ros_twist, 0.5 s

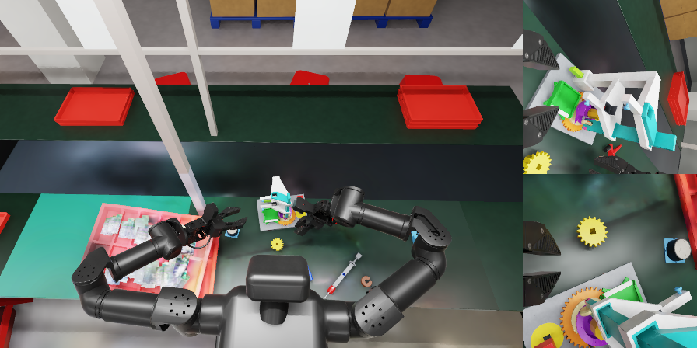R 388 -109 114, 1 41 -91, 97 -22 -9, 21. L 422 139 173, 54 -65 -53, -77 -64 0, 45. Camera -89 12 1319, 53 3 -85, 3 -100 -2

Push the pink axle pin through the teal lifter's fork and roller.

right_twist: {linear: {x: -0.102, y: 0.033, z: -0.009}, angular: {x: -0.19, y: 0.07, z: -0.37}}
right_gripper: {position: 0.029}
left_twist: {linear: {x: 0.000, y: 0.000, z: 0.000}, angular: {x: 0.00, y: 0.00, z: 0.00}}
left_gripper: {position: 0.046}
